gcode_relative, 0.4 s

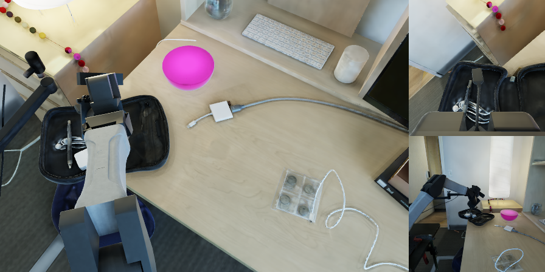R 355 475 86, 14 76 -64, 73 -52 -45, 3. Camera 152 23 774, 43 26 -87, 51 -86 0

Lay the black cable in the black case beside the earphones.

G91 G1 X-7.7 Y6.5 Z-13.9 A0.1 B1.4 C-0.3 S0.0
